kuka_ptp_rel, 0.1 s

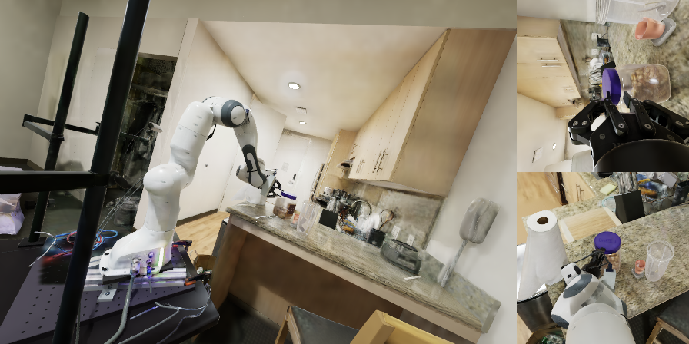R joints -38 7 47 -127 -135 141 52, 700 31 162, 93 -30 -21, -20 6 -98, 32. Camera -208 -668 344, 68 73 -8, 71 -63 30

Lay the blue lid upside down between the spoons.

PTP_REL {A1 0.02, A2 0.57, A3 -0.08, A4 0.52, A5 -0.11, A6 -0.05, A7 -0.34}
GRIP(31.4)
